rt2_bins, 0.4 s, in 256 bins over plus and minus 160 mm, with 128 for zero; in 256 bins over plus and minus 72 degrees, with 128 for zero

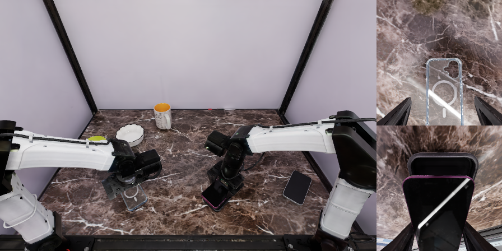R 182 -118 47, -7 17 -98, -72 -69 -7, 72. L 197 228 62, 37 29 -88, 59 -80 -2, 94. Camera -175 -1 654, 76 0 -65, 0 -100 0

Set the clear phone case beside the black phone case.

0 128 128 128 128 128 128 101 128 128 128 128 128 128 0
